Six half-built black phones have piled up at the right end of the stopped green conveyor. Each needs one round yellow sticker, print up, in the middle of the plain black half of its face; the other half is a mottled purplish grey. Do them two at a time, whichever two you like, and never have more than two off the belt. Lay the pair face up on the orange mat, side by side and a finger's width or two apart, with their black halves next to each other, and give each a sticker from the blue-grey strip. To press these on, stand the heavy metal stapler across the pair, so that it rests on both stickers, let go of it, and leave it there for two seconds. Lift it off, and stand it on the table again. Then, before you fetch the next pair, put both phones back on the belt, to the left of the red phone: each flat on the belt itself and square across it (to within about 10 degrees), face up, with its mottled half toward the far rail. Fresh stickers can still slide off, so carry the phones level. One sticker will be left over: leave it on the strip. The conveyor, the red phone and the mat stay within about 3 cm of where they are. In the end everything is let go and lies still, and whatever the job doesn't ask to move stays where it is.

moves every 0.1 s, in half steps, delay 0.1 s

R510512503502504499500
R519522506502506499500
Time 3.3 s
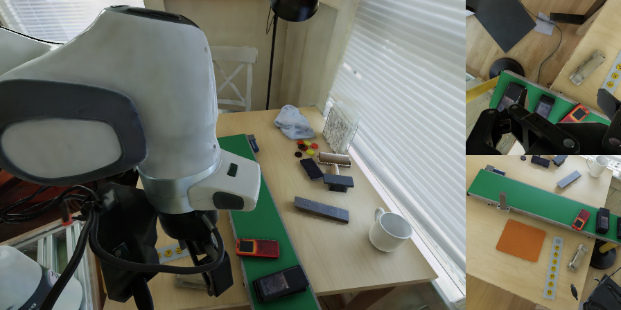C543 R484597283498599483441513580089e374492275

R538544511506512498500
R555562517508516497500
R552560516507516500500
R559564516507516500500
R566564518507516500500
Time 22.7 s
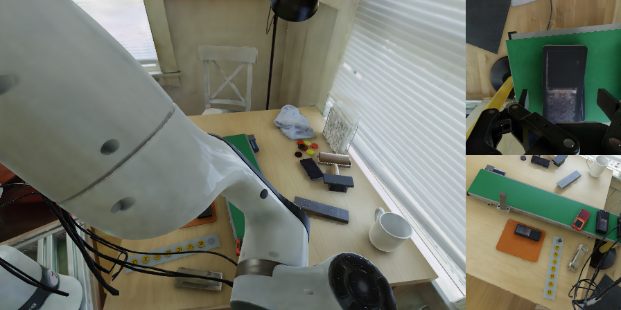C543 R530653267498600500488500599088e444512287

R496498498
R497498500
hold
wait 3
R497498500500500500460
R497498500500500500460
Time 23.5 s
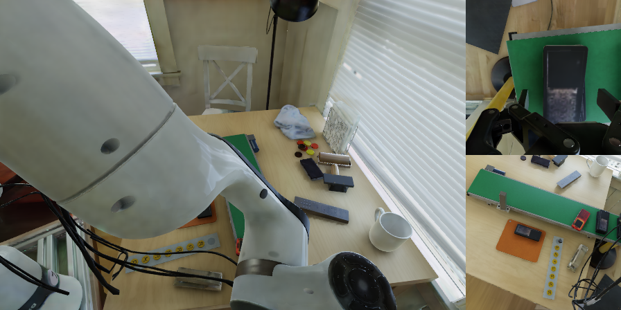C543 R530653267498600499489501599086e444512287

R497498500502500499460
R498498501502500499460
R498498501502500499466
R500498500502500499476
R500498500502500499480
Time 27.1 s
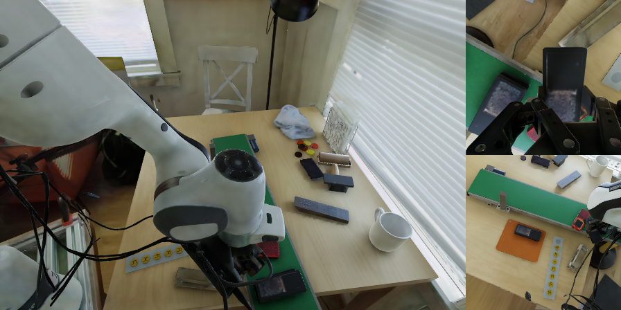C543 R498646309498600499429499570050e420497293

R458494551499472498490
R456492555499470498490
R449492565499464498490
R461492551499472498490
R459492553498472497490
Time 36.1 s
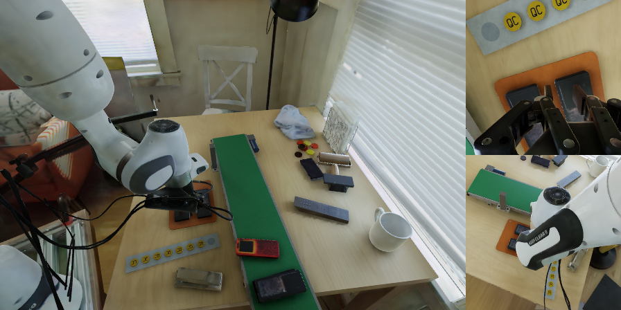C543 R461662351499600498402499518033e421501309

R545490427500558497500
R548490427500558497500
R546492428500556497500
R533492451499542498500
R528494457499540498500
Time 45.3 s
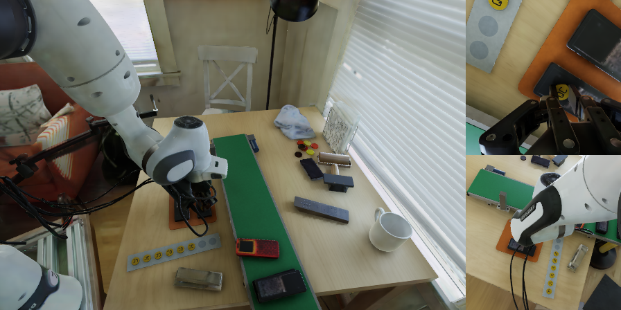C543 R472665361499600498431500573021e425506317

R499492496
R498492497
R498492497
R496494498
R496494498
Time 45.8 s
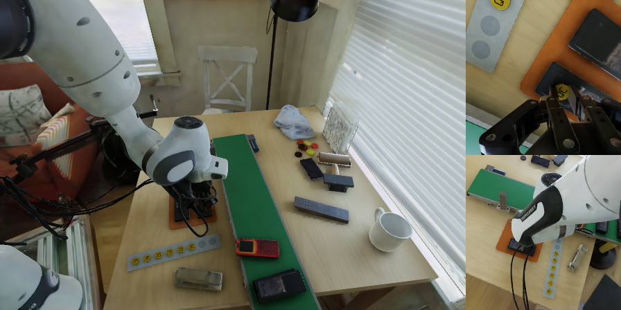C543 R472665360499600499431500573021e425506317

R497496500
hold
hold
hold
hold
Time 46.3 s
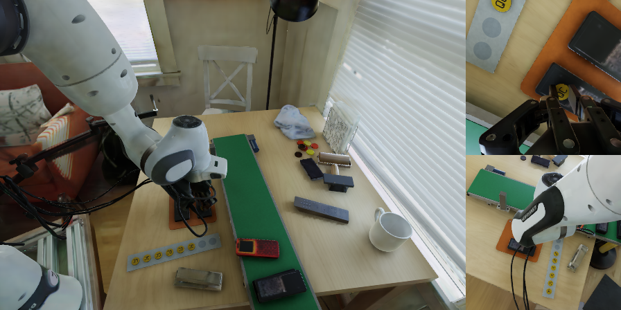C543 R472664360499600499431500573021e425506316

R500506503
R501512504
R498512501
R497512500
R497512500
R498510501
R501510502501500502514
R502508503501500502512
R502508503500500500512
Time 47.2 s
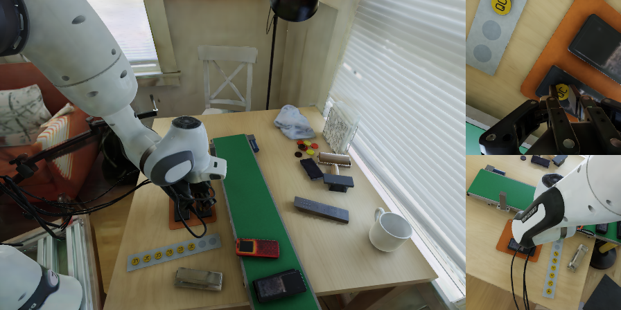C543 R472664359499600499431500573030e425506316

R502508503
R501508504
R501506504
R502504506
R504500505
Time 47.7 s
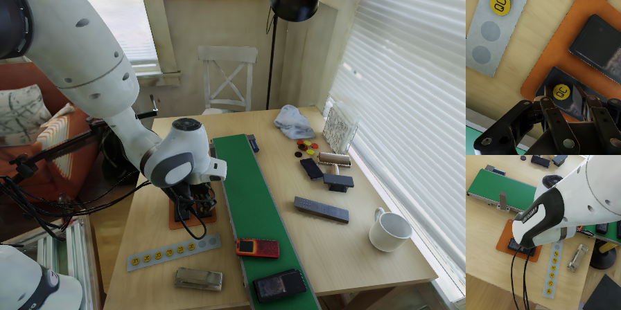C543 R472666359499600499432500573033e425506317

R504500505
hold
hold
R500488500
R500476497
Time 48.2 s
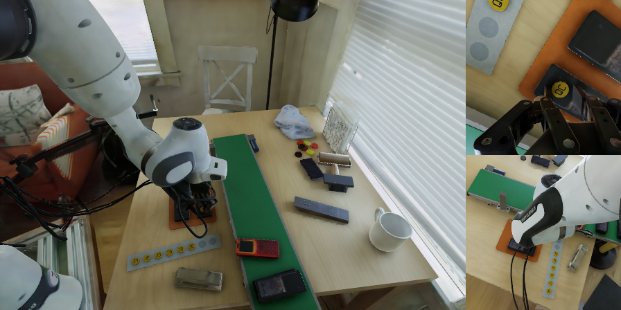C543 R472665360499600499431500572033e425506317

R499458496
R498442494
R493446478
R488454464
R480468433
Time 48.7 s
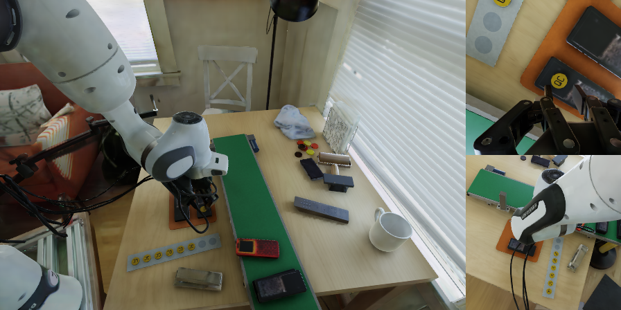C543 R473661361500600499431500573033e423504315

R474478405
R477482412
R478482407
R479482404
R477482402
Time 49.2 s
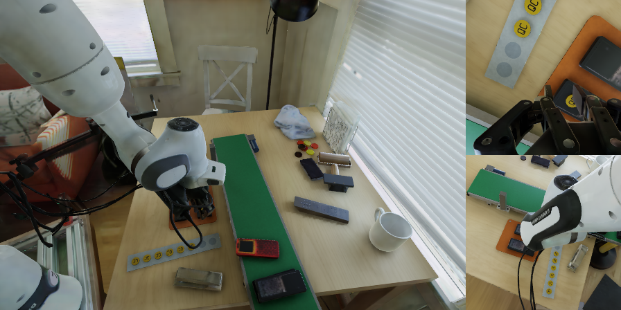C543 R470660348498600498432501574033e421501310

R477492402
R478500409
R481506420
R484506437
R488508450
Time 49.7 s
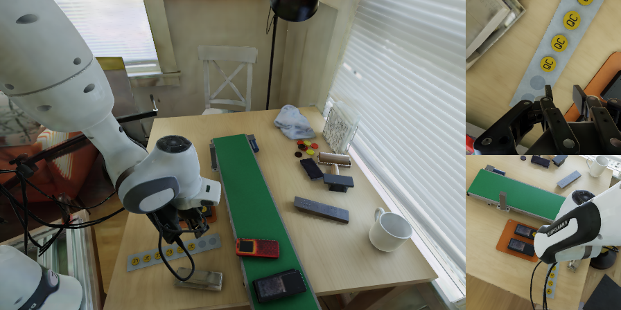C543 R467663334498600498433500574033e421500306

R490510460
R493512463
R495514466
R497514470
R494514475
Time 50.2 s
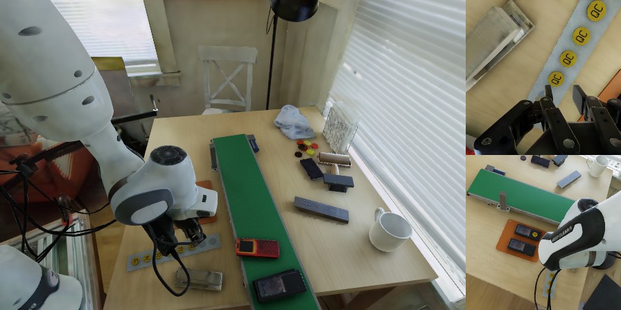C543 R466665330499600498432500574033e423501305

R490514480
R487514482
R488510484
R492506486
R496502488
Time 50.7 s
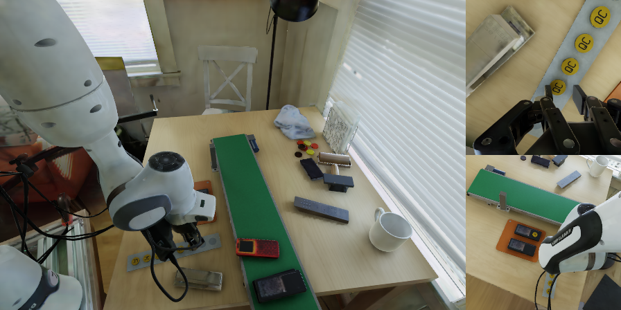C543 R464668329498600498432500574033e425502306

R496498488
R497498490
R497498490
R497498490
R498496491
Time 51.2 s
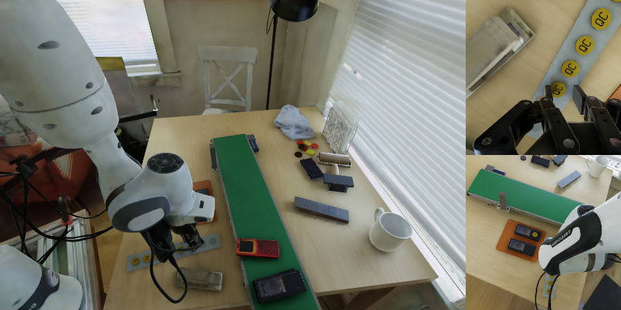C543 R464668329499600498432500573033e425502306

R500496493
R500496497
R502496499
R500496500
R500496500
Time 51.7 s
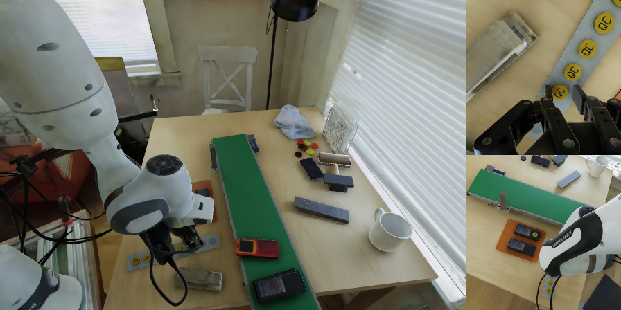C543 R464668328499600498431500572033e425502306

R500496500
R500496500
R500496500
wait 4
R502506499501506502500
R506510498501512502500
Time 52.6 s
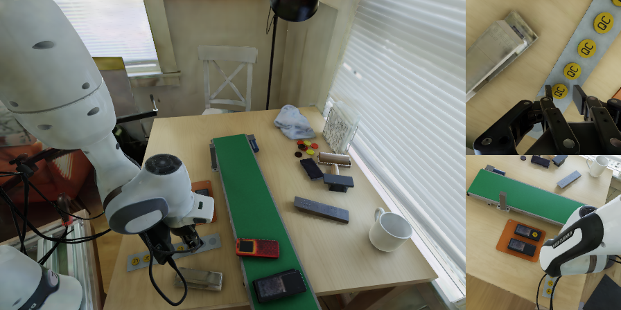C543 R464667328499600499431500573033e425502306

R506514501501512502500
R502516506501510502500
R498516511501506502500
R498516514
R498516514
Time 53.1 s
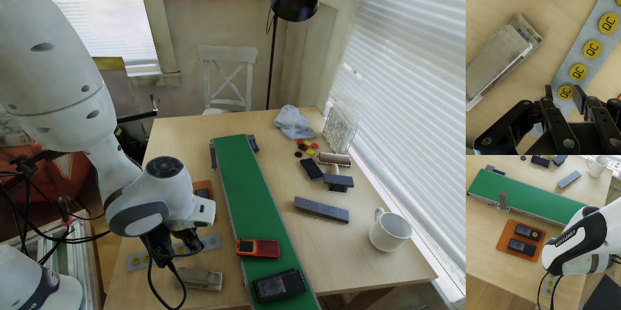C543 R465667326499600499433500574033e425502305

R500516513
R498516511
R501514512
R503512510
R505508506
R505504504500502500477
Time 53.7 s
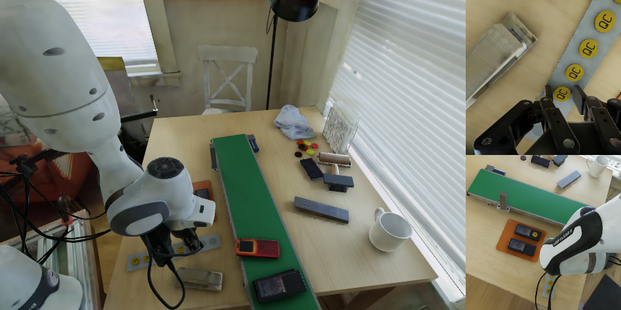C543 R464669328499600499435500576033e427503306

R500502500500502500477
R499502498498500501479
R493504498498500501489
R493504498498500501489
R493504498498500501489
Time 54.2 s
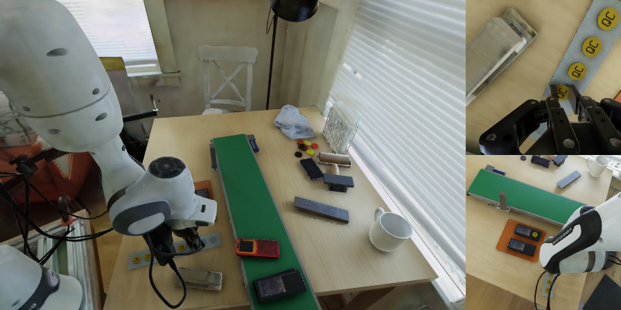C543 R465669328499600500435500576021e426503306

R493504498
R493504498
R493502498
R493502498
R493492498
R493478498
R493460498
R493440498
R490434510498508501490
R485434524500516500490
R472446550500526500490
R461460571500530500490
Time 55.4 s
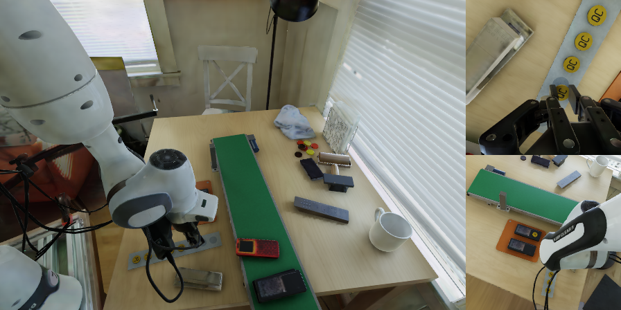C543 R465664331498600499441500581021e422500305

R462470560500524500490
R463476567498524501490
R467478569498526501490
R472478573498526501490
R473480575498526501490
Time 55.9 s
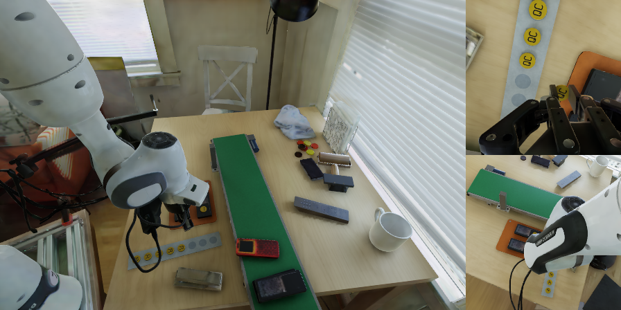C543 R458662345498600500455499589021e417499309

R476484568498526501490
R480486560498524501490
R487490542497518500490
R491500532497516500490
R494506522497514500490
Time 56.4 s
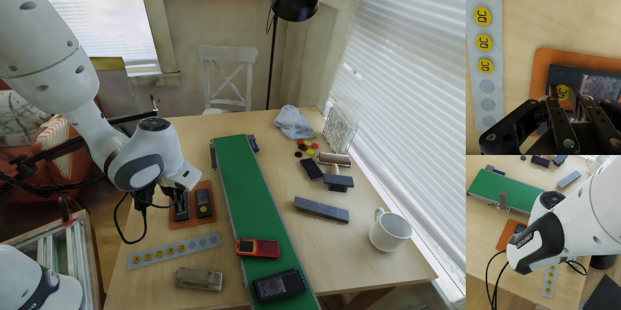C543 R454661356499600501468499595021e415500313

R497508517498514501490
R499508516498512501490
R502504513497510500490
R502504506
R502504499
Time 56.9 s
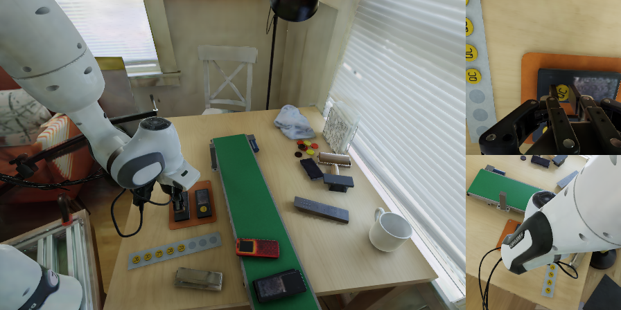C543 R453663359498600500475500597021e416501316

R503506490
R504502489
R507498492
R506494495
R508492497
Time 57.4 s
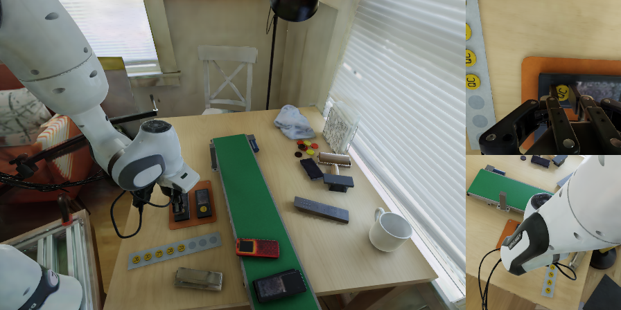C543 R452665358497600499476501597021e417502318

R508490497
R508490497
R505490496
R502492499
R498492501
R497492500
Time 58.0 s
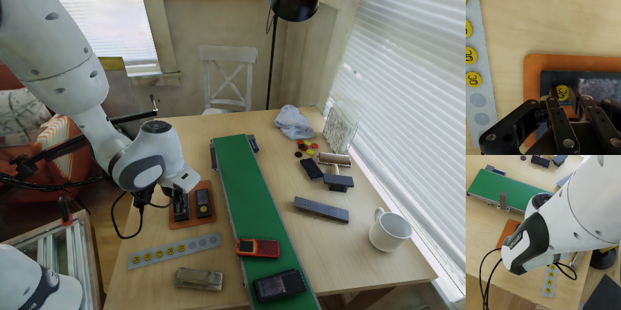C543 R453665357498600499476501597021e416502318

R499492498
R498494497
R496496495
R496498495
R498498497
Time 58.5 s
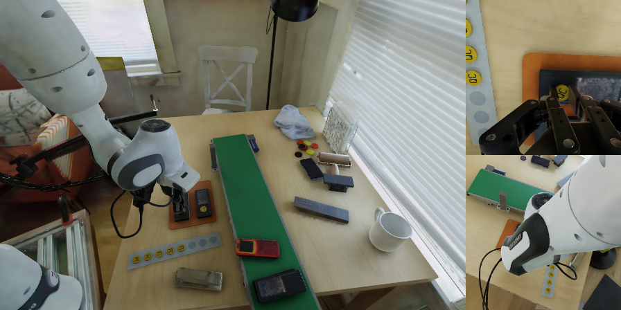C543 R453664358499600499476500597021e416502318

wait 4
R500506500
R500510500
R499510498
R499510498
R499508498
R500508500
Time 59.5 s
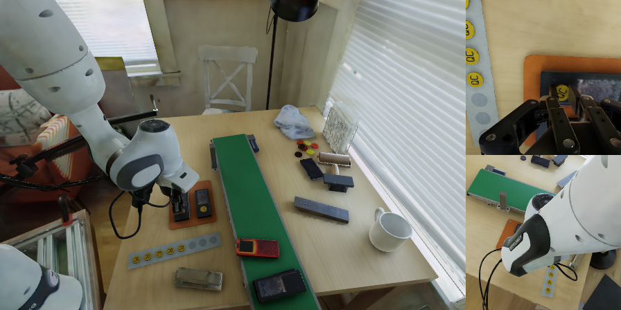C543 R452664357498600499476501597021e415502317

R501508502500498500514
R501508502500498500512
R501508502500498500512
R501508502
R501508502
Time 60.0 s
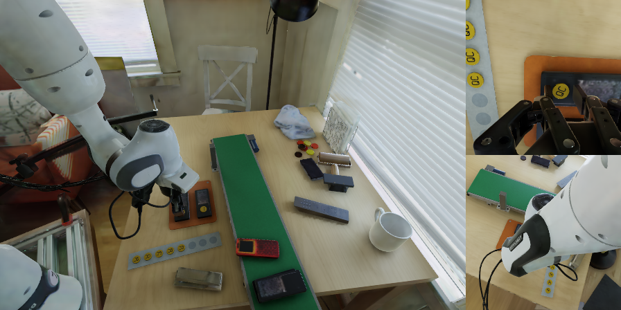C543 R452664357498600499476501597033e416502317

R501508502
R502506503
R504504505
R504502505
R504500505
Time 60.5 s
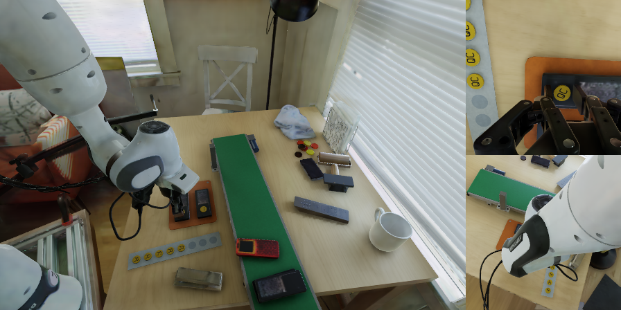C543 R452665357498600499475501597033e416502318

R504500505
R502488503
R501476502
R500456500
R498438497
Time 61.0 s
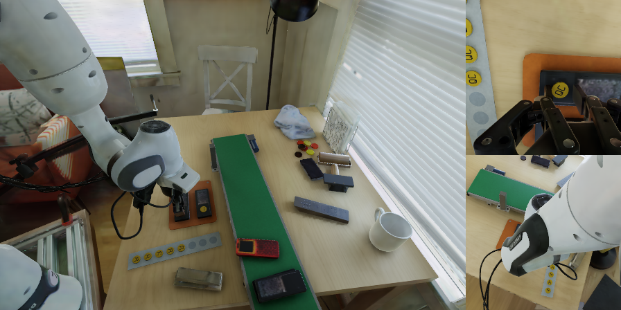C543 R453665358499600500475500597033e415501317

R500420480500506503500
R504410462500510503500
R513424433498514501527
R517440408498518501527
R511460410498516501524
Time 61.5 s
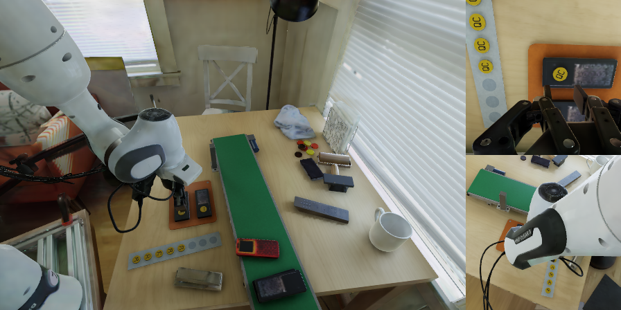C543 R457654354499600500480500598046e411497309

R510474406498514501514
R511480404500514503500
R516484401500514503500
R521484397500514503500
R522484399501514502500
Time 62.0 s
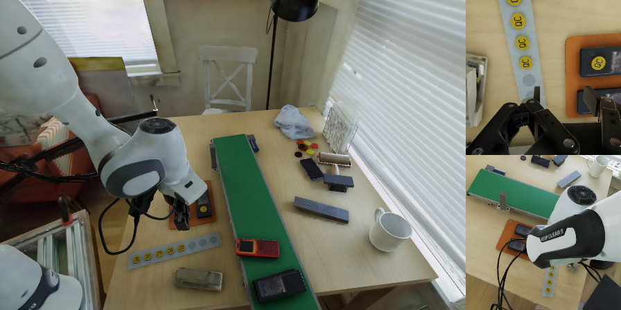C543 R463653337499600499490500599060e410495301

R522484402501512502500
R520484403500512500500
R520484403500512500500
R520484406503512500500
R518484410503514500500
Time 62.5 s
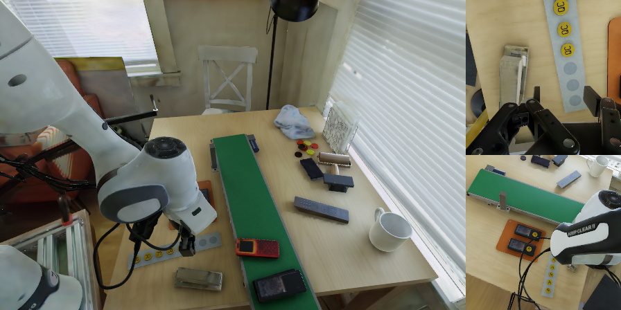C543 R470653320498600499498501600060e411494296

R515486419503514500500
R510486433503512500500
R504488452503510500500
R501494464503508500500
R500500473503508500500
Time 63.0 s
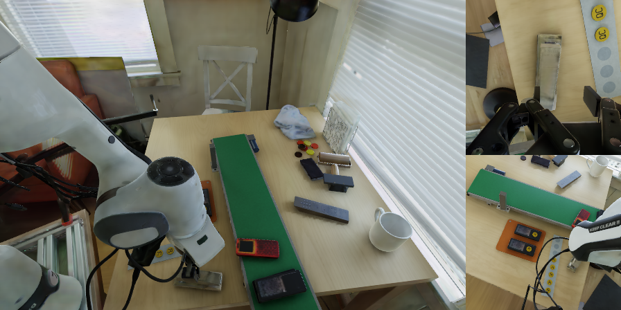C543 R474652307498600499505501600060e412494292

R499504476503508500500
R499508478503508500500
R499508481503508500500
R493512488503506500500
R489512496
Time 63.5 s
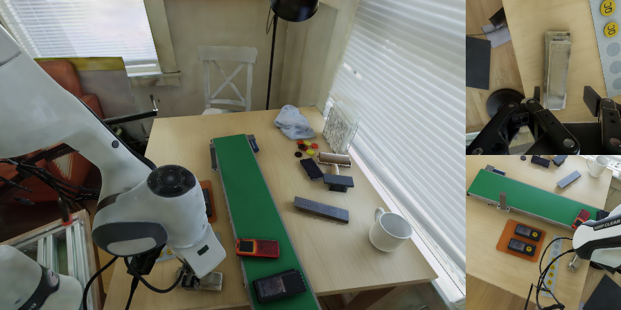C543 R474653304498600499508501600060e413494292

R484514499
R482512503
R484508505
R486504505
R491502504
